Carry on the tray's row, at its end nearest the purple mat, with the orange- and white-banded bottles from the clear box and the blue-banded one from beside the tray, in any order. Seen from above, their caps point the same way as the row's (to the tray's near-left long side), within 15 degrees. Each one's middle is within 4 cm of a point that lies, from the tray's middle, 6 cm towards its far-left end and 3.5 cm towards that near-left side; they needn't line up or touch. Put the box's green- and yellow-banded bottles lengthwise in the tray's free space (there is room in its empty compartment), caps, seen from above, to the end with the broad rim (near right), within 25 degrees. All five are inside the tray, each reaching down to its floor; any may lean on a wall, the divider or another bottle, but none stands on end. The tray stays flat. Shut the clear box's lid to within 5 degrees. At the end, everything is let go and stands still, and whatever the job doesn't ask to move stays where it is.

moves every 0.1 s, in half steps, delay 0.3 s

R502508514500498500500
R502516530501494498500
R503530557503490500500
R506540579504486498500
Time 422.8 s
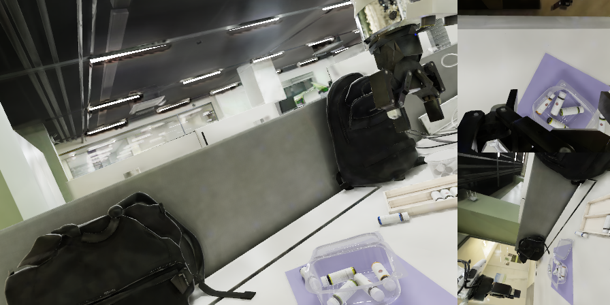C502 R578529372490599487411486457084e649422288

R507540587504484498500
R506544595503482497500
R505546599503482497500
R505548605505480497500
R503536585503484497500
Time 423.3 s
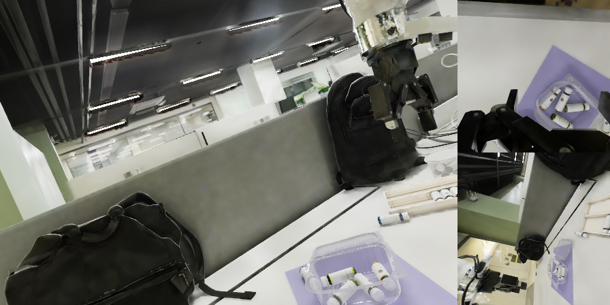C502 R579534380491599488413486453084e644420295

R503538585503484497500
R504538591505482497500
R505542599505480497500
R506534582505484497500
R506538585505484497500
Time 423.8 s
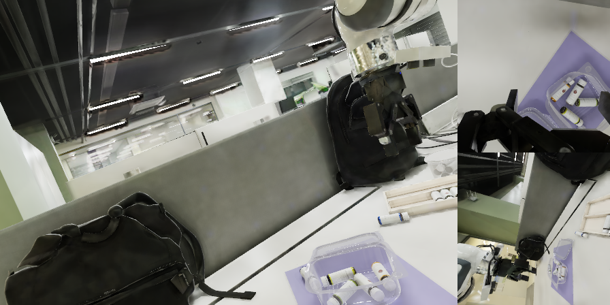C502 R579542394492599489417488446084e636418310

R505540589505482497500
R506544600505480497500
R506536582504484498500
R507540587505484497460
R507542590505484497460
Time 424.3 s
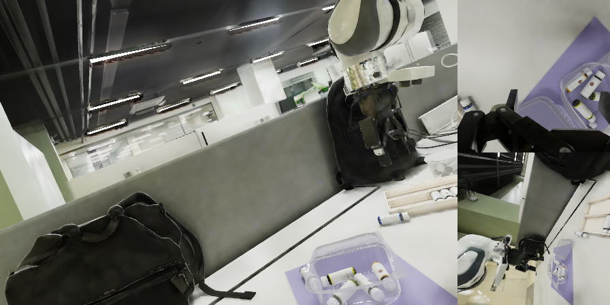C502 R580549406494599491422490438084e629420322

R505544599505482497462
R506536582505484497471
R505538586505484497479
R506542592505482497488
R506544600505480497500
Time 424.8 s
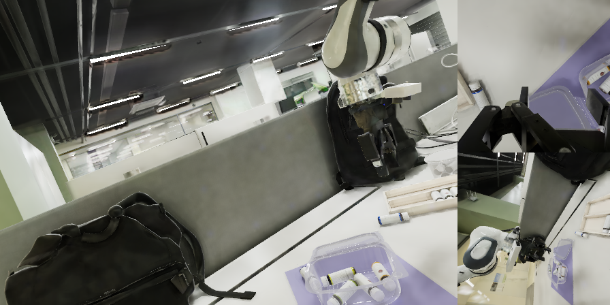C502 R581556419495600492427491432058e623423334

R506536585505484497500
R507540587505484497500
R507542590505482497500
R506546600507480498500
R506538585505482497500
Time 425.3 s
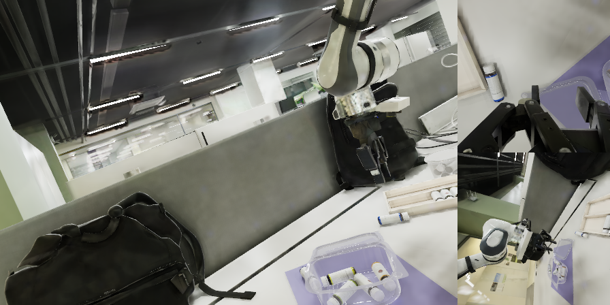C502 R582563432497600494432493427042e618429345

R508542586505482497500
R505546589505482497500
R505550596507480498500
R504542581507484498500
R503552572507482498500
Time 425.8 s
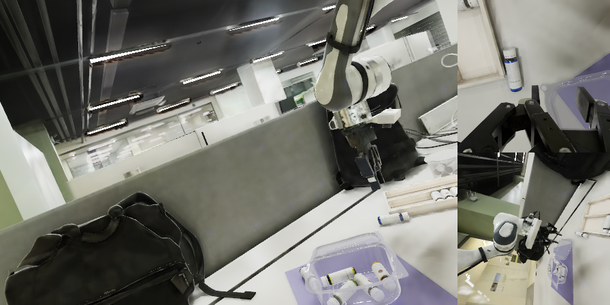C502 R583570445498600495439495421042e615436355

R501554562505482497500
R499556556504482498500
R498542544504486498500
R498540534504488501500
R498534524504490501500
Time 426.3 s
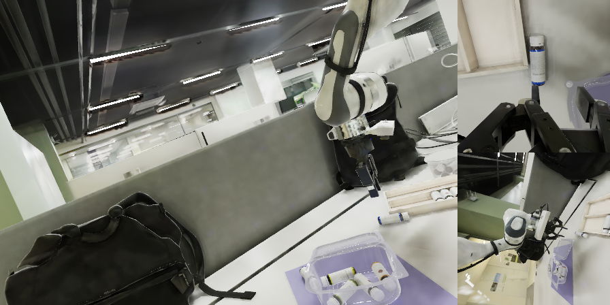C502 R584578455500600497445498416042e612444364

R499530517504492501500
R499526514504492501500
R497524513503492500500
R497516513503494500500
R499516514503494500500
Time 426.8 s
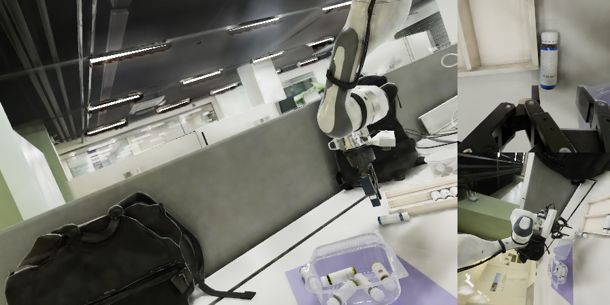C502 R584585458500600498449498414042e611449368

R499516514504494501500
R500518513504494501500
R500516513503494500500
R500512513
R500506513
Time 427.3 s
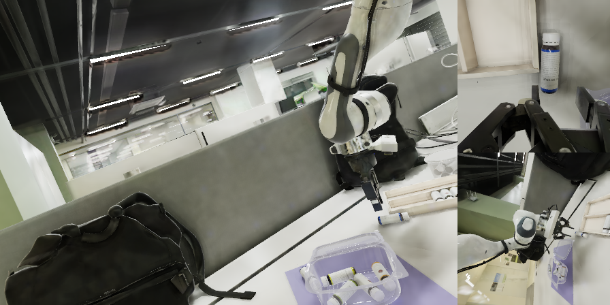C502 R584589458500600498450499414042e611451369

R499502514
R499500514
R497500513
R498500512
R499502507
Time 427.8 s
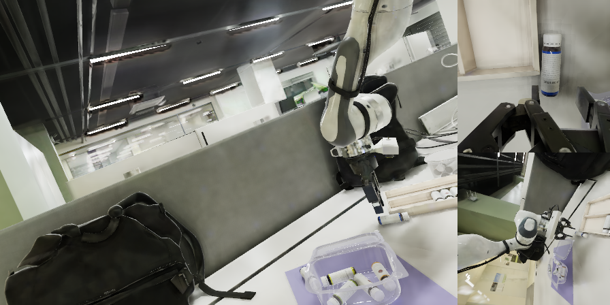C502 R584591458501600498450499413042e610452370

R500502503
hold
hold
hold
hold
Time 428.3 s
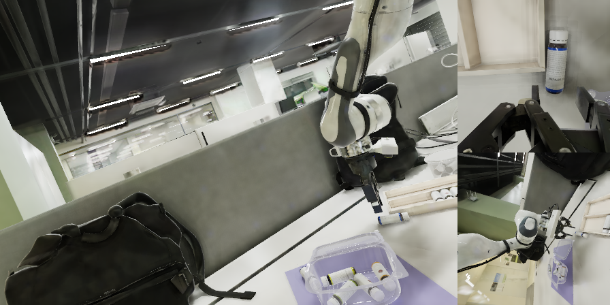C502 R584591460500600499452500412042e611453371

R501510498
R503520497
R504530495
R502536494
R502536494
R501532496
R501524498
R500520500
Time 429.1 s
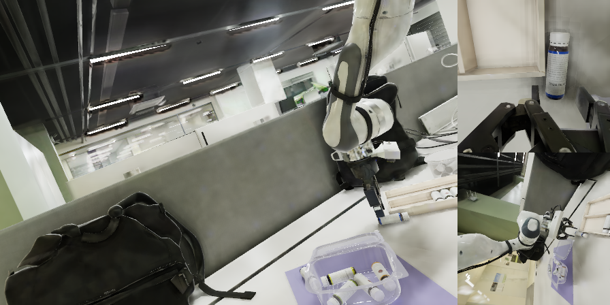C502 R584595459501600499452500412042e610455372

R499518502
R499518502
R500518500
R500512500
R500508500
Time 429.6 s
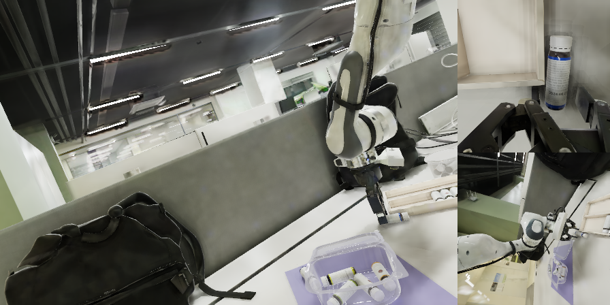C502 R584599459501600499452500412042e610457373

hold
hold
R499500502502502501460
R500500500502502501460
R500500500499502502462
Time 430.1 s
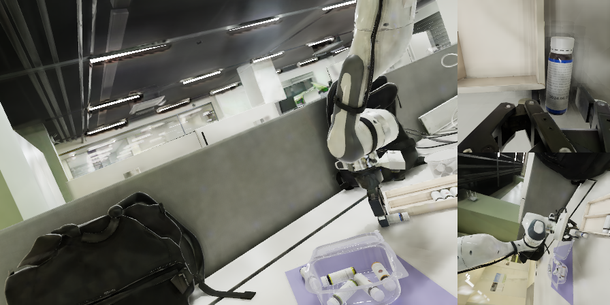C502 R584601458501600499452500412042e610458374

R501502498499502502471
R500502497499502502477
R500502497499502502478
R500502497499500502478
hold
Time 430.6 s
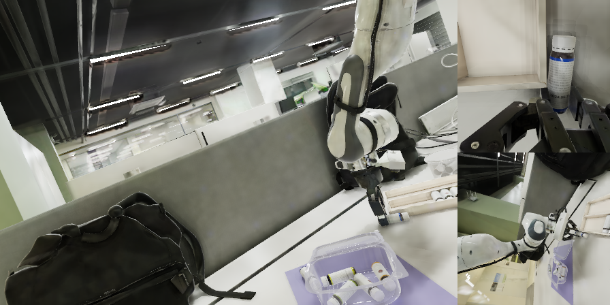C502 R584601459500600500452500412023e610458374

R495488493
R488474490
R482452488501506498490
R477432484500512497490
R481416482502526491490
R490408477503540487490
R510416478504548483490
R527428476505552481490
R548444479504554480490
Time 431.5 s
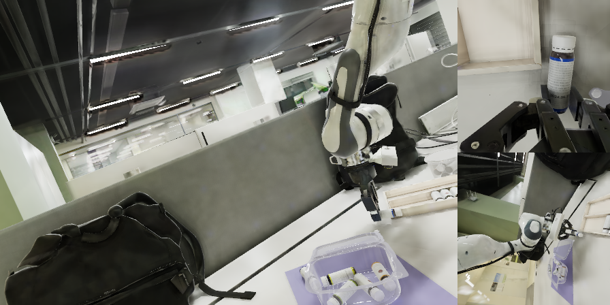C502 R580595460500600502447502415022e609456372

R561456482504556480490
R570466487504556480490
R573470492505556481490
R575474493505556481490
R575478496505556481490
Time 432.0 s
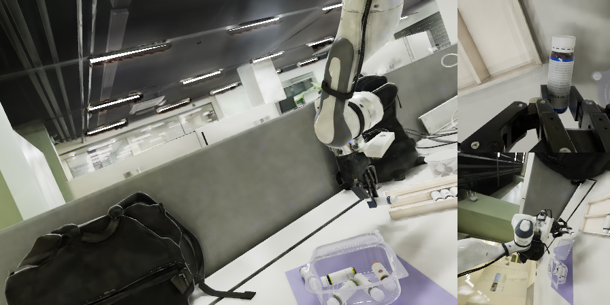C502 R584586461510599504425510435022e604451366

R575480496506556479490
R574484501506556479490
R572488504506556479490
R569490507506556479490
R568490511506556479490
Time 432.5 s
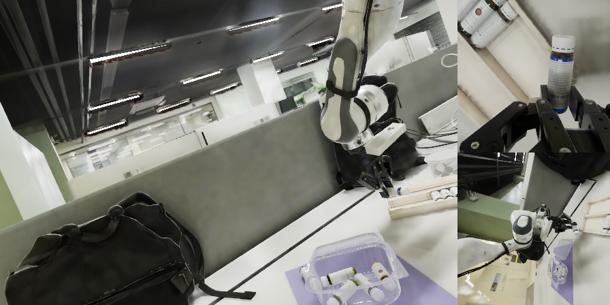C502 R597584463519598503409519463023e603451365

R566490514506556477490
R563492517506556477490
R560494518508556478490
R554500516508556478490
R548504513506554479490
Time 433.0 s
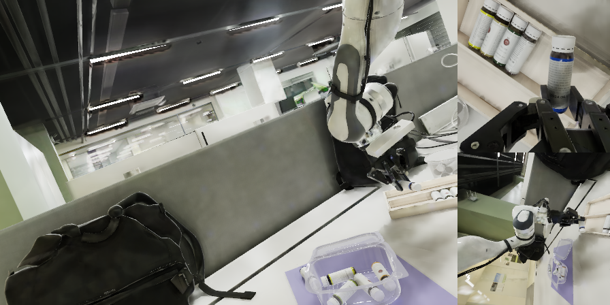C502 R610584465529596499404529495023e601454367

R531500509505542484490
R514508508506536487490
R502512504503532490490
R497514500503530490490
R496512499502528491490
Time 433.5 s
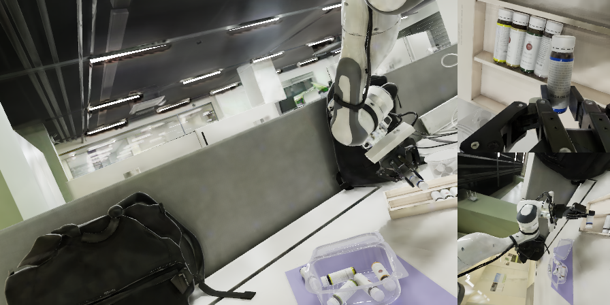C502 R621586467537592493410538523023e599461370

R496506499503524493490
R496504499502518494490
R496502499502514494490
R495502496501512496490
R495500496501512496490
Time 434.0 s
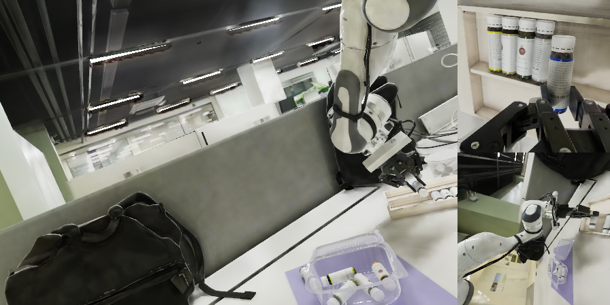C502 R621590468540591490415541534023e598466372

R495494496500510497490
R495490496500510497490
R495486496500508497490
R495486496500508497490
R495486496500508497490
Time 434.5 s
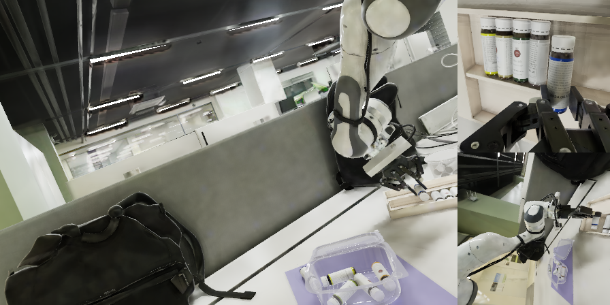C502 R622593468540591490417541537023e597468373

R495488496500506497490
R495492496
R497496497
hold
hold
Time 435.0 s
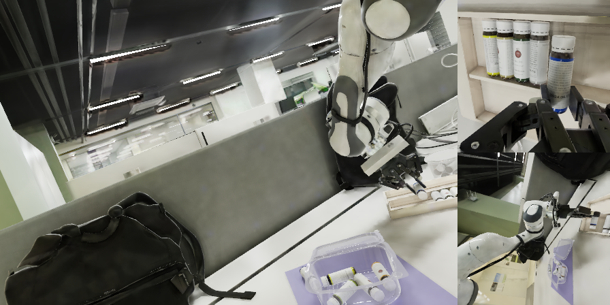C502 R621592468541591488418542539023e597469373

hold
hold
hold
hold
hold
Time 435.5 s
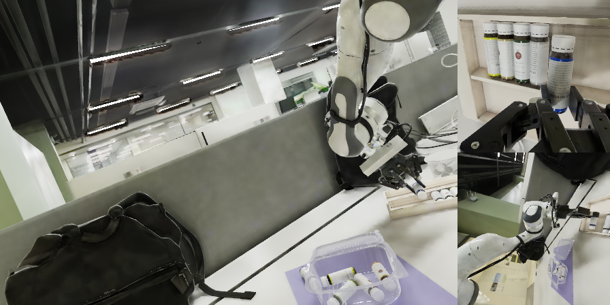C502 R621591467542590488419543540022e596469373

R501506498
R504512495502500501490
R505518494
R506522492504498501490
R507518495
R506520492
R505520491506498499490
R505516491
R503518490506498499490
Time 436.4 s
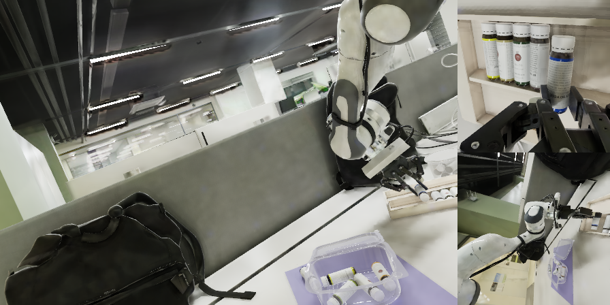C502 R622593467542590488419543540022e595470373

R503518490506498499490
R503516490506498499490
R503516490
R503516490
R503516490
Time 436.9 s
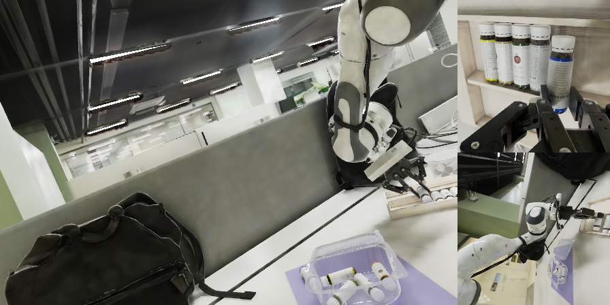C502 R622595467543590489419543540022e595470373

R503514490
R503514490
R503514490
R503514490
R502508488
R498500486
R498500486
R498500486
R500500487
R500504487
R500508487
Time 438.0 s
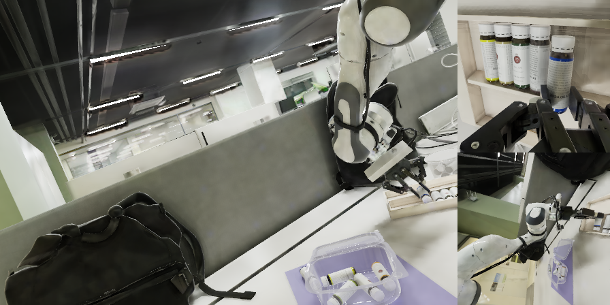C502 R622595467543590490420543541022e594470372

R502512488
R502514488
R502514488
R502514488
R502514488
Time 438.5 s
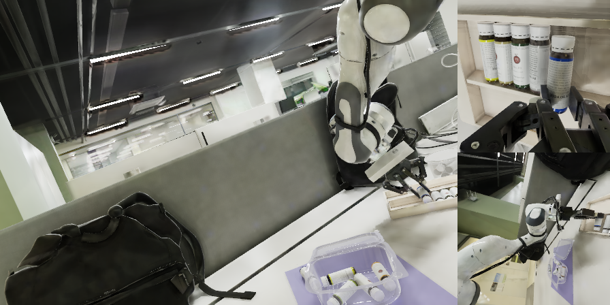C502 R622595467543590492419542541022e594470372

R502514488
R502514488
R502514488
R502514488
R502514488
R500504487
R499492489
R499492489
R499490489
R499492489
R501490493
R501490493
R502488494
R501490496
R501492496
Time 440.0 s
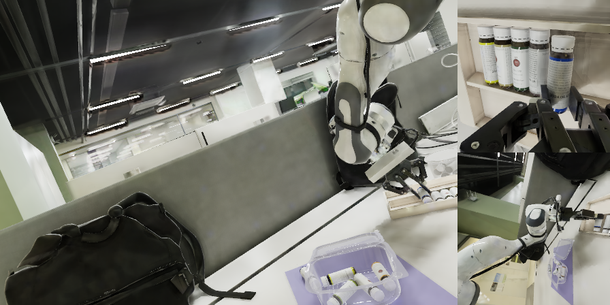C502 R622595466543590491419543541022e594469372

R501496498
hold
hold
R499504502
R499504502
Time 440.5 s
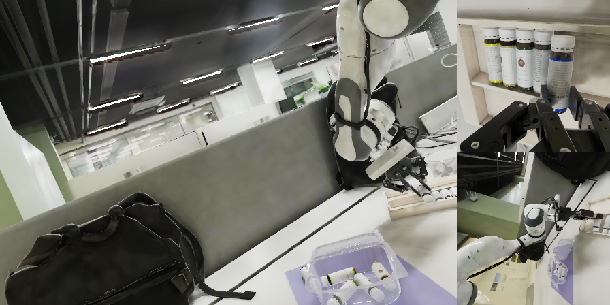C502 R622594465543590491419542541022e594468371

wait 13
R501502506
R502502507
R502506507
R502512507
R502516507
R502522507
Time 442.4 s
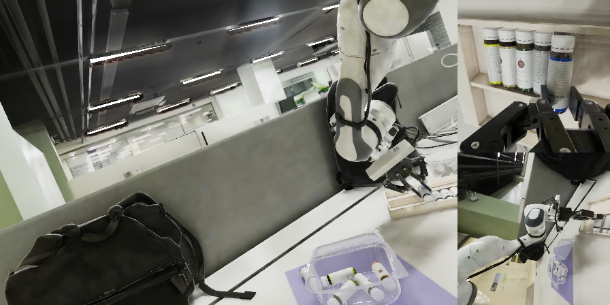C502 R622594465543590491419542541022e594468371

R502518507
R502514507
R501510508
R501508508
R501506508
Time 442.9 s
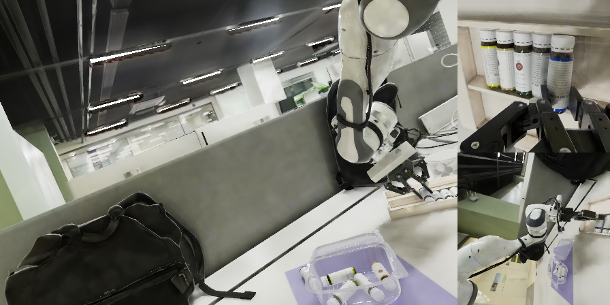C502 R623596465542590491419542541022e595468372

R501506508
R501506508
R502504507
R502502504
hold
hold
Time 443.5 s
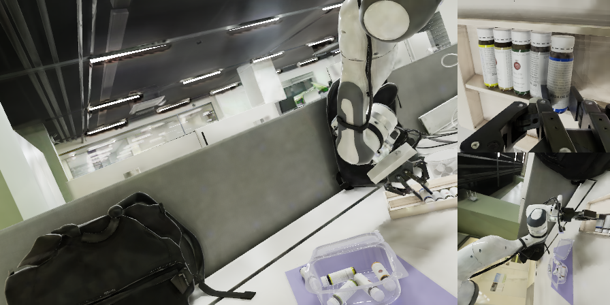C502 R623597465543590492419542540022e595469372

hold
R501498498500502500514
R501500498500500500507
R501500498500500500507
hold
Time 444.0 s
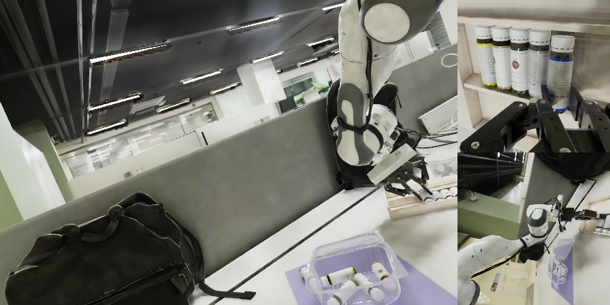C502 R623597466543590492419542540022e595470372

hold
hold
hold
hold
R493486499
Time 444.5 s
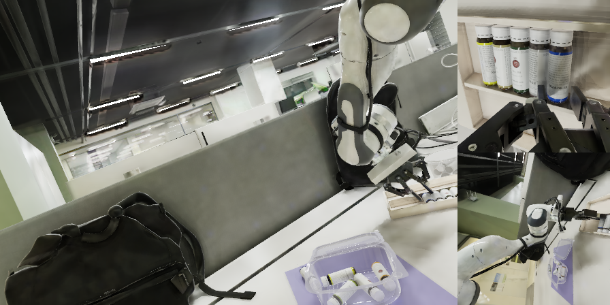C502 R623597466543590492419542541029e595470372

R484470500
R468450489500504503500
R449430474501508506500
R423414448501514511500
R404402425503518515500
R402416411502520517500
R407434402500520516500
R417452402500518516500
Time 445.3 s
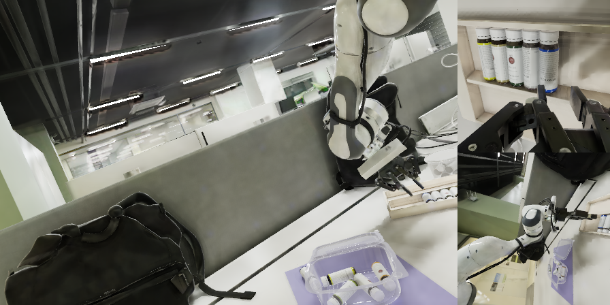C502 R616590466541591493420540544029e593466369

R446470420498514512500
R446478423498514512500
R441482424500514513500
R429482419502516514500
R440482431500512513500
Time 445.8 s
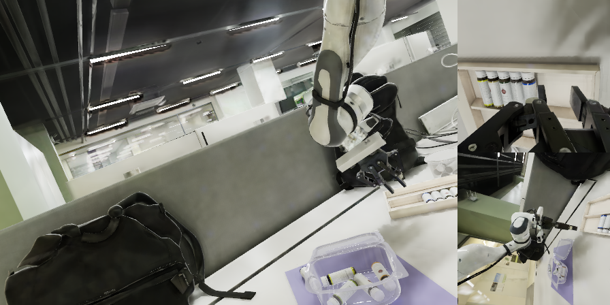C502 R600580456534594492421534552029e591455360

R436482430502512514500
R430482428502514514500
R422484422503514515500
R436486436503510513500
R433486433504512514500
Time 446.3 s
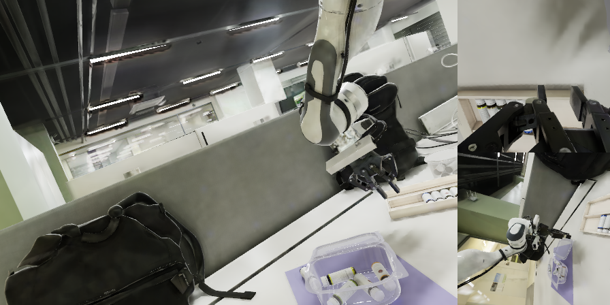C502 R591579448530595490424530557029e590451355

R432486432503512515500
R422484424505514517500
R439484435503512515500
R436484433503512515511
R433484430503512515511
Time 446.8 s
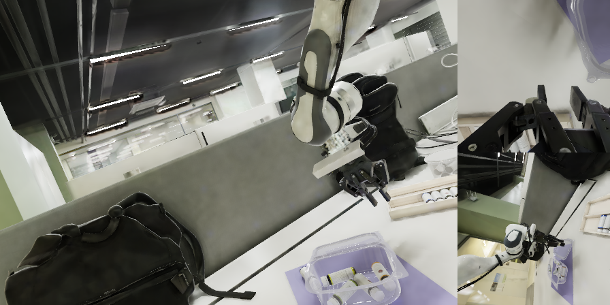C502 R578578438524596490427525563029e590447349

R424484426503514515508
R439484438503512513500
R436484436503512513500
R433484433504512514500
R425482427503514515500
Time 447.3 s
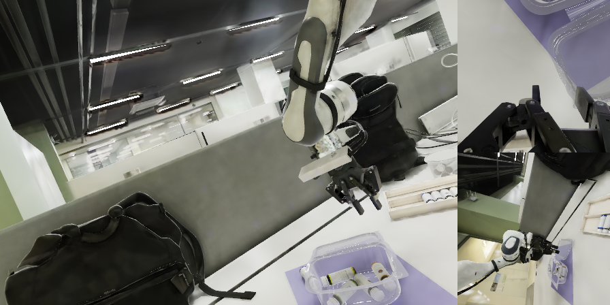C502 R567577430519598490430520568040e590443345

R441484437503512513500
R440482434503512513500
R436482433503512515500
R428482427503514515500
R445484438503512513500
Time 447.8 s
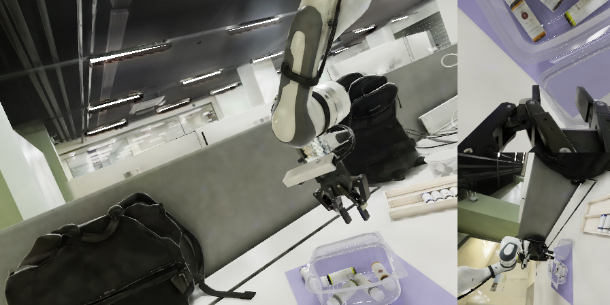C502 R554576421513599491434515573040e589441340

R442484435503512513500
R437486434503514515500
R428486427503516515500
R445488438503512513500
R447496439503512513500
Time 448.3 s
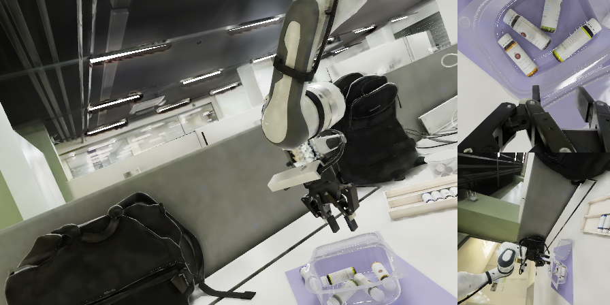C502 R542575413507599493438510578040e589439336

R451504443503514515500
R453510444503514515500
R466508452501512511500
R482514462501510508500
R493520474501508508500
